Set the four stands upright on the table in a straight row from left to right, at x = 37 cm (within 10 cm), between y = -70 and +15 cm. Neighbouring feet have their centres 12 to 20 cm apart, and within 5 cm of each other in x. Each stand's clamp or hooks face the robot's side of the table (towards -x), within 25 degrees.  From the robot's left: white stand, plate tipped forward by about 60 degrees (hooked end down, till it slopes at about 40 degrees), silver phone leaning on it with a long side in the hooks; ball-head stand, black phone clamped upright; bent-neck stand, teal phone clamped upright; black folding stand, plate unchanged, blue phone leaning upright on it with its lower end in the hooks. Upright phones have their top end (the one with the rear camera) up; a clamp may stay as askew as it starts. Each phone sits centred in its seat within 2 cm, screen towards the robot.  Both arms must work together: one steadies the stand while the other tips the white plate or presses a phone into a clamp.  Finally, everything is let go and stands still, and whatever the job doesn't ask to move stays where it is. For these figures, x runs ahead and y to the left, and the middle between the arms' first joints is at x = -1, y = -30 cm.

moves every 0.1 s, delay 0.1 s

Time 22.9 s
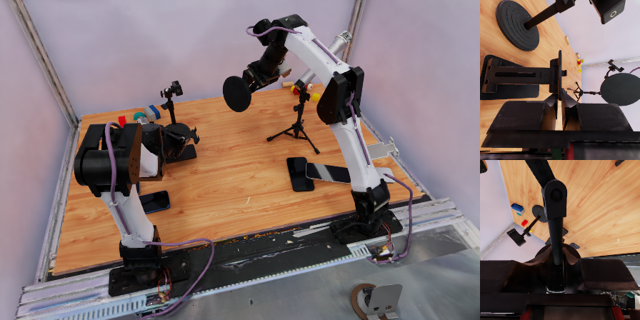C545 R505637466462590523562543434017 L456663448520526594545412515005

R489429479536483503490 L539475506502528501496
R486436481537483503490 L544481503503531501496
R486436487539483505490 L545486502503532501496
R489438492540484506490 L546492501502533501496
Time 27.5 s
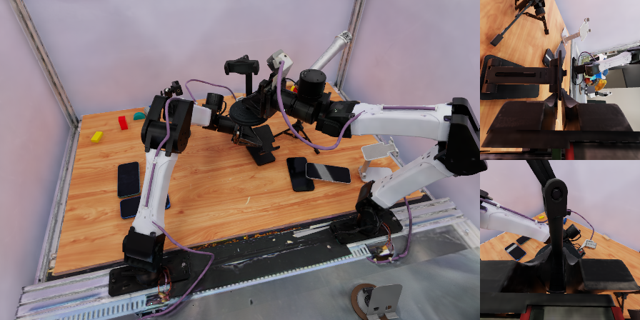C545 R502617429420500561561499580017 L517672444597522492517411457005

R500503500
R499503500 L500500501500500501540
R499503500 L500500501500500501540
R500503500 L500500501500500501537
L500500501500500501507
hold
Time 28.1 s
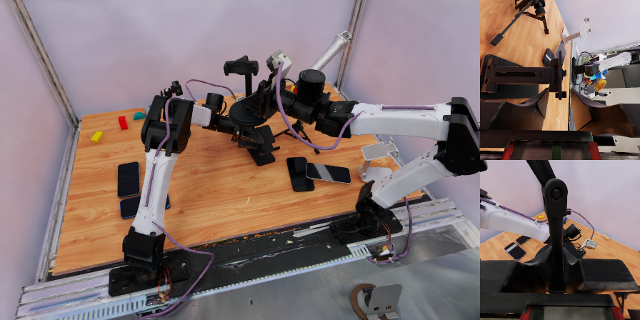C545 R502618429420500561561499580017 L517672444597522492517411457046

hold
L489498502
L478497502
L468493503
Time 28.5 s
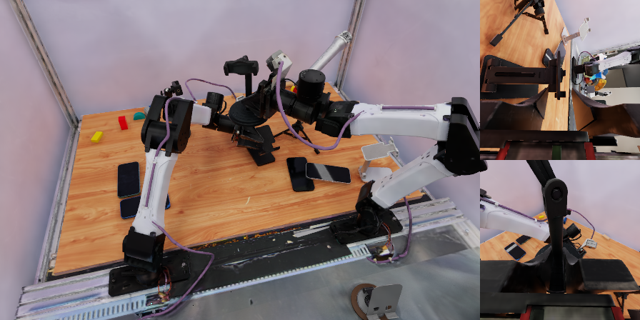C545 R502618429420500561561499580017 L516672445597523492517412457048

L463489504500499501500
L470473509501497504500
L479460514502496507500
L482447519503492511500
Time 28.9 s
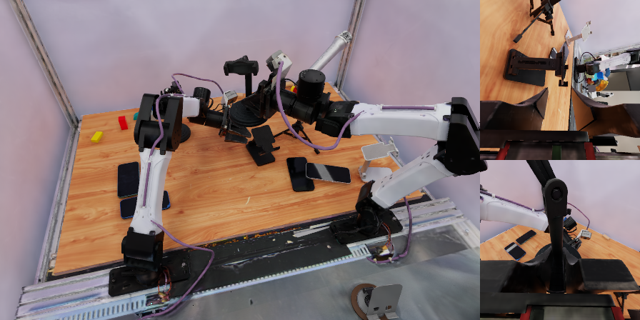C545 R502618429420500561561499580017 L506668449596526497522413456048

L479440524504488516500
L464444521502483519500
L452446518501480521500
R491508505 L439454510500477521500
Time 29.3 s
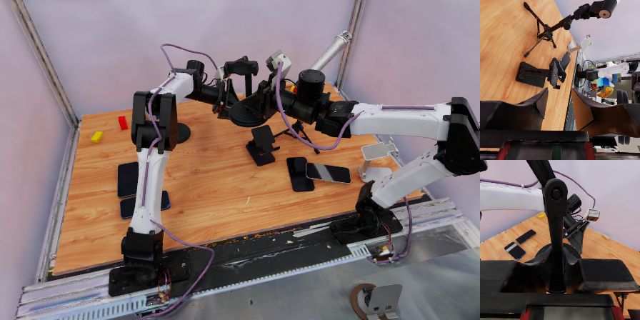C545 R502618429420501561561498580017 L499649460592539511539421453048

R482517511 L432458503499477522500
R468531519 L427468494498477522500
R459540524499500500490 L424473491498478522500
R457542526 L422489487495479522538
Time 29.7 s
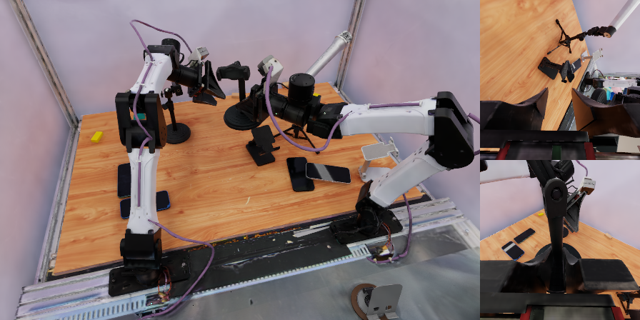C545 R494628433420505560560498580017 L478640463578555530563430465048

R458537527502500504490 L422500487494481521538
R458528528503500508490 L423513485492483521527
R457521528505500510490 L425521482490484521500
R457517528506500512490 L430527476488486522500
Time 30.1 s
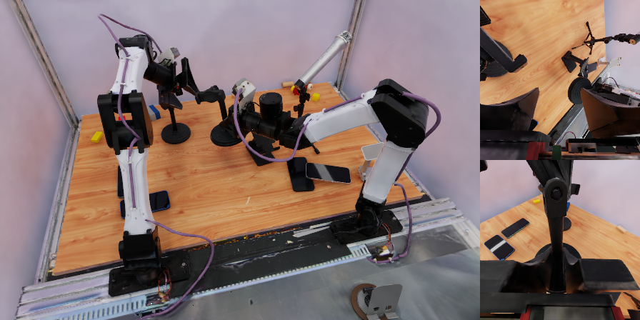C545 R482649440421512560561497579017 L454643462560571538579442483085

R458517527506499512490 L434534471486488522500
R461520526506499512490 L438539464484489522500
R463524525506499511490 L439540462483490523500
R469523521505500511490 L439539460483491523500
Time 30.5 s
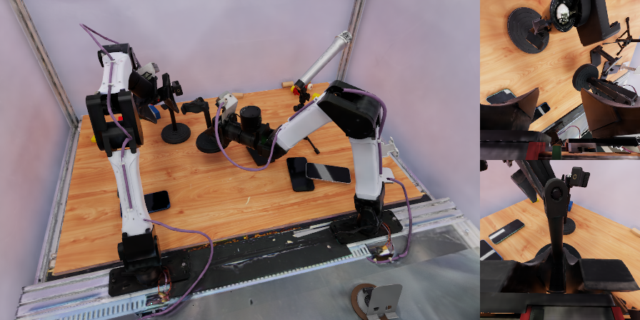C545 R471661447421509560560497580017 L438654456544584532589454499085

R474520518505499510490 L438537460483491524500
R481511513505499509490 L439539459483491524500
R485504512505499509490 L440539459483492524500
R491493508505500509490 L445537465486493523500
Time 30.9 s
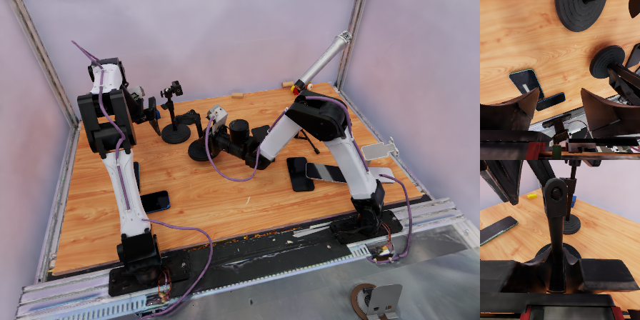C545 R463674452420506560560498580017 L419671443522596515596475516085

R495487506504500508490 L450534470488494521500
R499485504503500506490 L459529477491495518500
R499486504503500505490 L467525482493496515500
R500488504503500505490 L478517488495497511500
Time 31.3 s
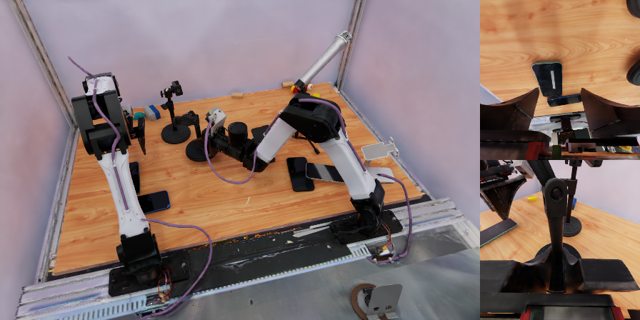C545 R462674453420503560560498580017 L407680436507600506597492522085

R500488503503500505490 L487511492497498507500
R500489503502500504490 L492507494497499505500
R500493502 L495506493497499503500
R499498501 L496506492497499503500
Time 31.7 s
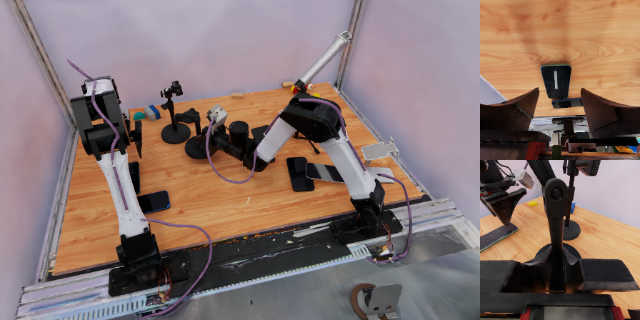C545 R462671454420499560560499580017 L405681436503600506597496522085

L496506492497499503500
L497506493497499502500
R500502499 L497502495
R500502499 L498500498
